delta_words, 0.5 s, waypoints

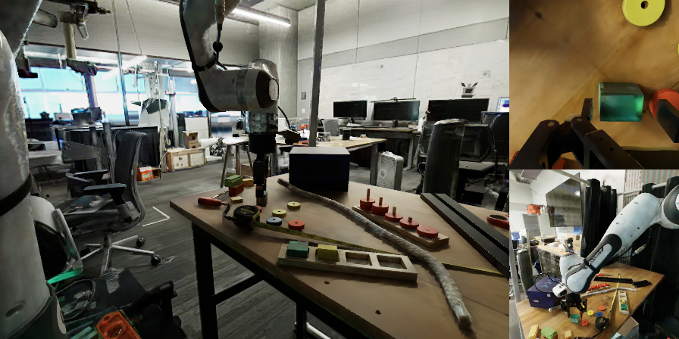R 15 221 720, -1 100 -3, -14 -3 -99, 60. Camera 259, 0 21 98, 100 2 0

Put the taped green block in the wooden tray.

R down 9 away 2 tipaway 1 tipright 1 close 1
